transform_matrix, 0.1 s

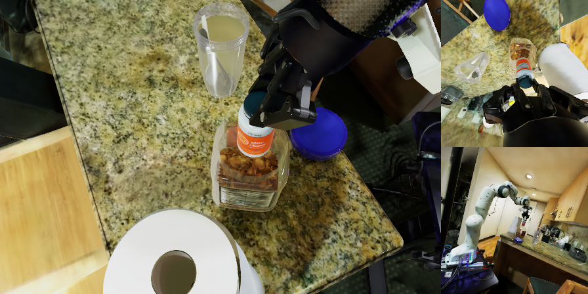R 681 59 277, 36 3 -93, -7 100 0, 39. Camera 710 292 626, 4 -44 -90, -100 -8 0
matrix: -0.931 -0.074 0.359 0.681 -0.068 0.997 0.027 0.059 -0.360 0.001 -0.933 0.277; gripper: 0.039

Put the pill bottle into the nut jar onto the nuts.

matrix: -0.928 -0.073 0.366 0.685 -0.068 0.997 0.026 0.059 -0.367 -0.001 -0.930 0.233; gripper: 0.000
